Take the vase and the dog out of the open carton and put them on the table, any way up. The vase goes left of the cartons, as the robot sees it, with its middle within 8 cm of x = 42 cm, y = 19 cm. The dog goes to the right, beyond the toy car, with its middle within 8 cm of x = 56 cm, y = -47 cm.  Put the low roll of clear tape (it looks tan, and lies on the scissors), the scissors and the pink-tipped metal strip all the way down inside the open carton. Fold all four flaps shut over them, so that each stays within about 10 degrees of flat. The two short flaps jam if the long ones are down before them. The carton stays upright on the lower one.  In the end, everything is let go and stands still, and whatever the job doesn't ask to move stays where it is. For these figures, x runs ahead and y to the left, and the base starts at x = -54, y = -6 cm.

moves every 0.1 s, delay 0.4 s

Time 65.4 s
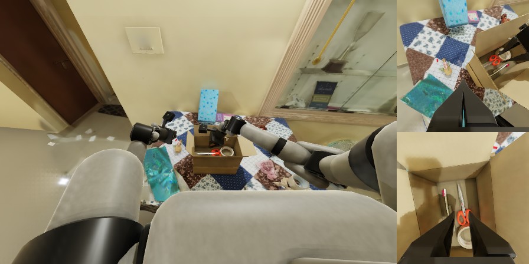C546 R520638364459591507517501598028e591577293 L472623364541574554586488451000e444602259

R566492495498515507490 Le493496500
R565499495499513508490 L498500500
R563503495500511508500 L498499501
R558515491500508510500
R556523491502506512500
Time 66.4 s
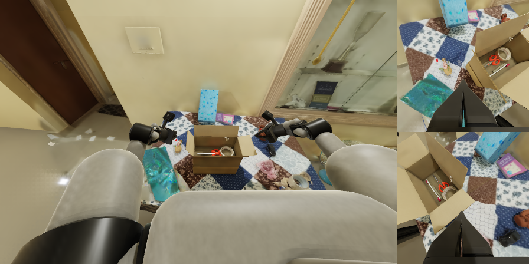C546 R581625365440571537563514577000e612583260 L472623364541574553586487451000e443601259

R480505496504500503500
R487479501502499498500 L510509497503497500500
R490464504500497495500 L521519493505495499500
R489461503499496492500 L532524487504495497500
R485462503498495490500 L530520488503495497500
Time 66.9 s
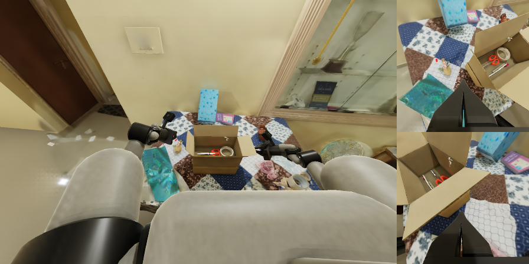C546 R577646359431558543562516577000e605593251 L472623363541574553586487451000e442601258

R476468503498493490500e516479519 L528501495501498500500e510504498
R470475503497493489500 L529487498499501501500e502498514
R470487502497494489500 L531482502497503504500
R474492504499494489500 L534487501495503505500
R478499504499495490500 L538496501494504506500
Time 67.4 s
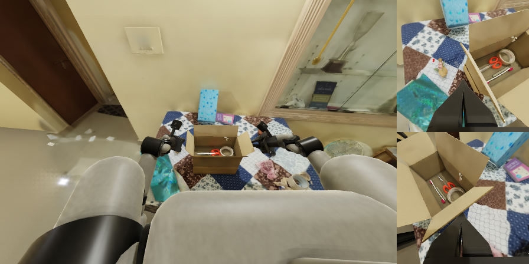C546 R569631360435566538559511580000e608589253 L481631361536570561590491457000e451606252

R479501505499496491500 L534504501494504507500
R481507505499496492500 L532513500494504507500
R481512506500496492500 L527520500494503507500
R488520505500498494500 L519526499496502504500e503496511
R491523505 L512526499e497498503
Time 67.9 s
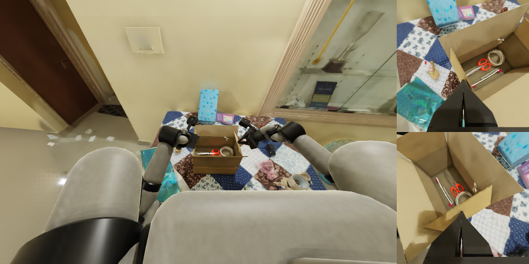C546 R554629359444579527551507586000e610583265 L498627361533578554588495453000e455605263

R498514504 L503517498
R499503502 L500508496
R501498503 L500502497
R500498503 L500501497
R500497502 L500501497
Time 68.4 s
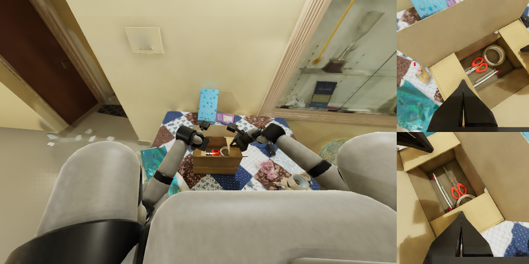C546 R546638360451584523548504588000e606584272 L508637362529583548587498450000e459604270

R500497502 L500501497
R501499502 L502501498
hold
hold
hold
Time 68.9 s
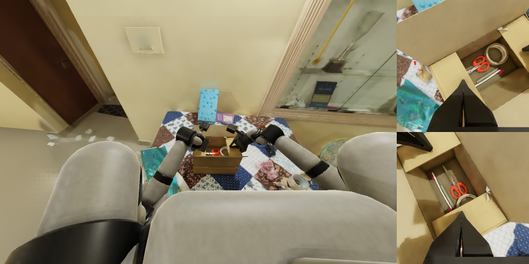C546 R546639360451584523548504588000e606584271 L508638362528583548587499451000e459604270

hold
R499483505499495499500
R498467509499491499500
R497452527500485497500
R497451538499481495500
R495457548500483494500
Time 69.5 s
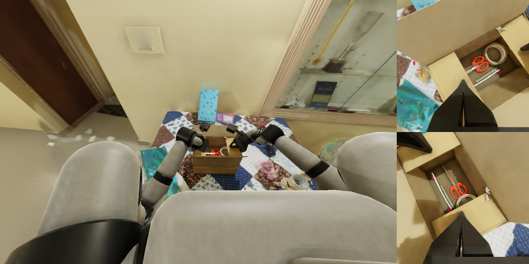C546 R546639360450584522547504588000e606583273 L508638361528583548587499450000e459604270

R486462550501485495500
R481477544500489495500
R479488539499492494500
R478504531498496494500 L503483497500507499500
R477515525497499494500 L505466494500514497500
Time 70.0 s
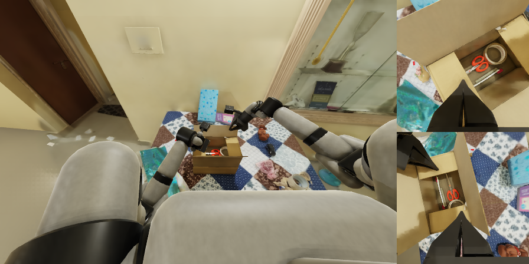C546 R544619376453588508522503598000e602568291 L508638361528583548587499450000e458604270

R480530512494500496500 L511454489501522493500
R483540502492500497500 L516454483500526491500
R489528492493499499500 L517464473498527490500
R493510488496499501500 L520469467498527489500e456458509
R497496488 L519483455497522487500e461468494
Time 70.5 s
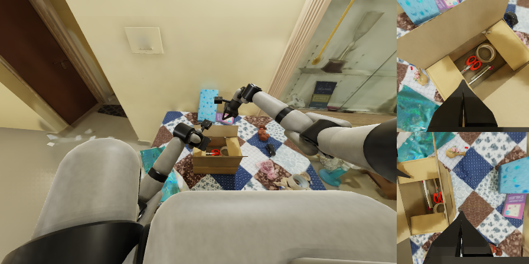C546 R537620395463593503515503599000e583561307 L511630358539582543579495439000e452600272

R503496486499502501500 L514494448496518487500
R505498484499503501500 L508514447496508488500
R506500484499503501500e520499491 L502528451497498489500
R505499484500503501500e520498491 L494541468499489491500
R506496485500504501500 L487547487503484495500e491502458
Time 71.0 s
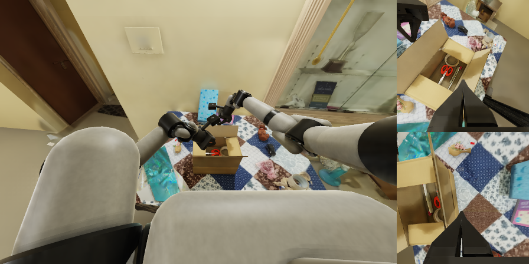C546 R532627392464593497514508599000e577563309 L522613342570570517542481411000e432584274

R505497484501504502500 L487532504503487499500e495498482
R504502481500504502500 L491516511500493500500
R504506479499504502500 L497494525503497502500
R504506479500504502500 L500484531504500504500
R504507478500504503500 L500484534505501507500e503491534
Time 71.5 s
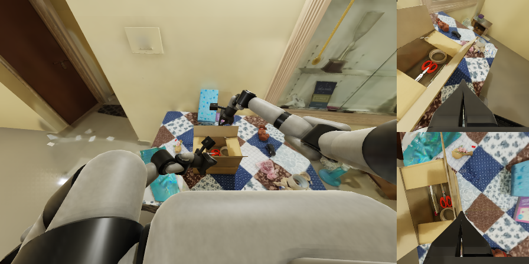C546 R532624386462592502517506598000e586563305 L522628326578557526547474416000e426587254

R504508477500504503500 L501489534505501508500e504489536
R505511477501505503500 L499496536506501510500
R505512477502506503500 L500500538506500510500
R505519476501506504500 L502510532505500510500
R504525475501506504500 L503516528505501509500
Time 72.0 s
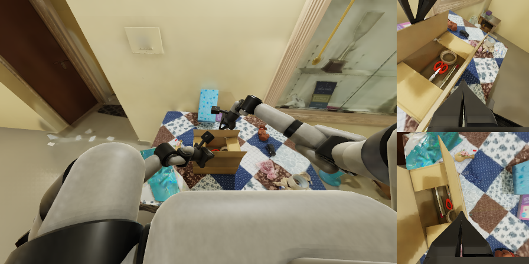C546 R532624377458590507522503598000e594568297 L521627337573561530551481416000e427586262

R504531479500505503500 L502521519503501506500
R503533483498502502500 L502522513
R502519491 L503513506
R503507496 L503504501
R502501499
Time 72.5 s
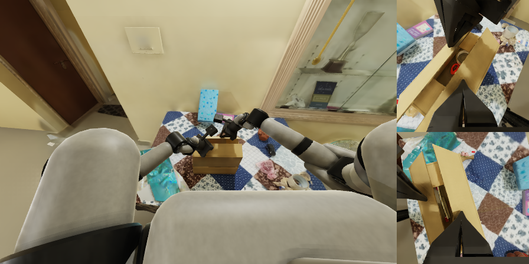C546 R532630367453587517530498595000e600576287 L520633353561570537553498415000e433585274

R503501500
R503501499
R503501499
R503501500
hold
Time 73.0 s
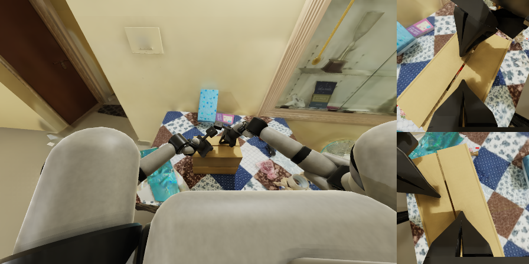C546 R532637364452586516531500595000e601579284 L520637356560570538553499415000e435586275

hold
hold
R506486499499501499500 L492487498499499501500
R512473499 L485474496499498502500
R524458502497503497540 L471459499498494504540
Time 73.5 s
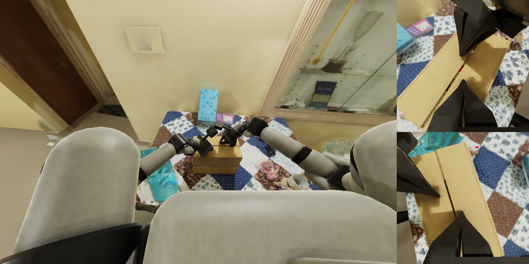C546 R532637364452586516531500595000e601578284 L520637356561570537553499415000e435586275

R531452504495505496540 L460455503497490506540
R530460504495505496540 L464462503498491506540
R523470503496504497530 L473473501498493505528
R510486499497502498518 L485487500498496503515
R502496498498500499507 L494495501500498501505e495493501
R498499497 L497499501e496493501
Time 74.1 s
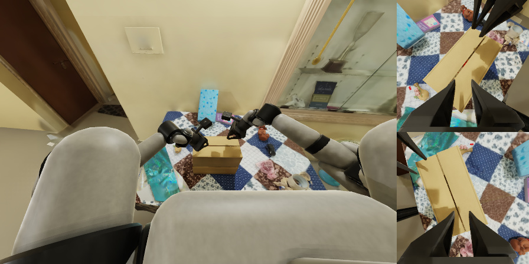C546 R543621365457589514537503593036e606570285 L510622354555575537560497420038e430581274

R498500497 L497499502
R498501497 L497497503
R498501497 L497498502
R499500498 L498499501
hold
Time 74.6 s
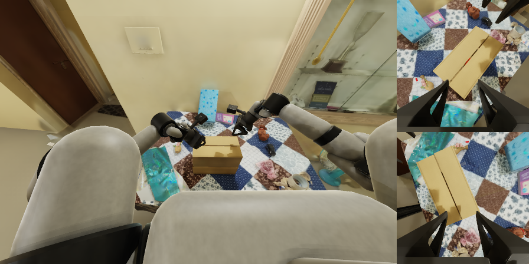C546 R548615366460590514540504592059e608565286 L505618354551578537563496423059e427579275

hold
hold
hold
hold
hold
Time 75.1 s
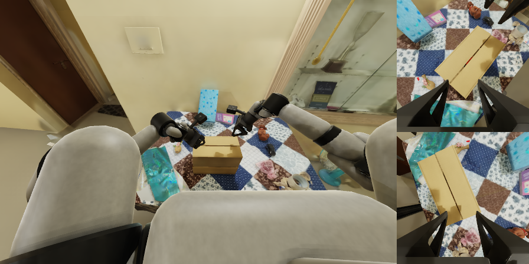C546 R548616366460591513540505592059e608565286 L504618354550578538564497423059e427578275

hold
hold
hold
hold
hold
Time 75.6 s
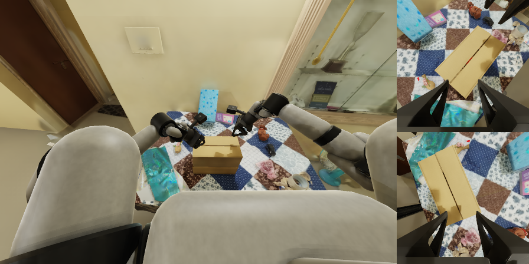C546 R548616366460591512540505592059e608565286 L504618354550578538564497423059e427578275

hold
hold
hold
hold
hold
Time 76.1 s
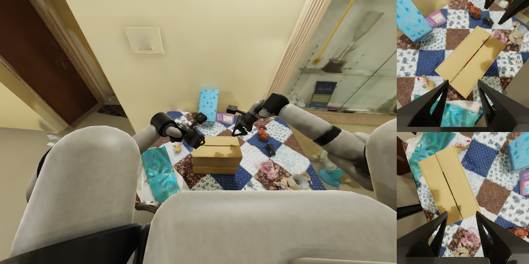C546 R548616366460591512540505592059e608565286 L504617354550578538564497423059e427578275

done
